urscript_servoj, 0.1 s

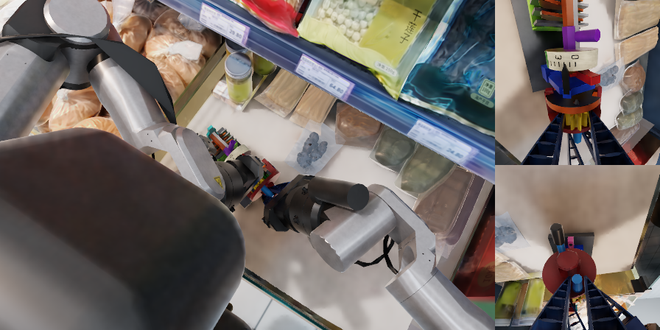R joints -50 -64 61 -123 -68 52 83, 306 -40 133, 12 52 -85, -97 24 1, 17. L joints -82 35 -90 -130 36 87 -107, 312 -2 134, 49 -11 -86, 84 -20 50, 30. Camera 112 -112 886, 28 18 -94, 54 -84 0
servoj([-0.8776, -1.1191, 1.0666, -2.1481, -1.1914, 0.9007, 1.4452]) # right
rq_move(211) # right
servoj([-1.4313, 0.6032, -1.5785, -2.2754, 0.6316, 1.5103, -1.8735]) # left
rq_move(179) # left

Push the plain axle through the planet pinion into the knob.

servoj([-0.8787, -1.1189, 1.0671, -2.1494, -1.1897, 0.9053, 1.4485]) # right
rq_move(189) # right
rq_move(181) # left
